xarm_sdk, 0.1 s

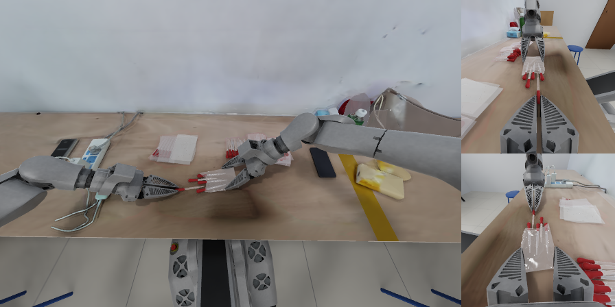R 328 -88 21, 0 72 -69, 100 1 0, 81. L 311 117 20, -3 -78 -62, -100 4 0, 7. Base. Camera 79 -75 566, 55 -7 -83, -16 -99 -2
right.set_servo_cartesian([328.3, -88.0, 20.5, -180.0, -46.1, 90.3])
right.set_gripper_position(570)
left.set_servo_cartesian([311.2, 117.3, 20.4, 179.6, -51.4, -91.8])
left.set_gripper_position(53)
base.move(0.0, 0.0, 0.0)

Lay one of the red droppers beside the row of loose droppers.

right.set_servo_cartesian([328.1, -87.8, 20.3, -179.9, -46.1, 90.3])
right.set_gripper_position(550)
left.set_servo_cartesian([311.0, 131.4, 27.8, 179.4, -51.5, -91.7])
left.set_gripper_position(32)
base.move(-0.2, 0.1, 0.0)
